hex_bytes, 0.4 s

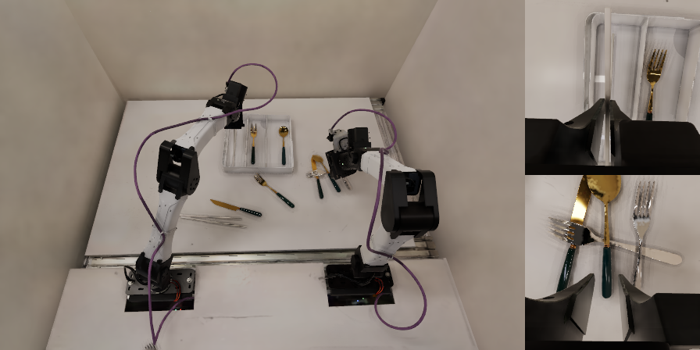R 275 896 554, -22 85 47, 91 1 41, 30. L -102 852 738, -3 78 63, 100 0 4, 5. Camera 954, 1 86 52, 100 -1 0

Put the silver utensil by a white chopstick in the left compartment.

7AC804896800800800A3B7018179508047EF7F2FFF
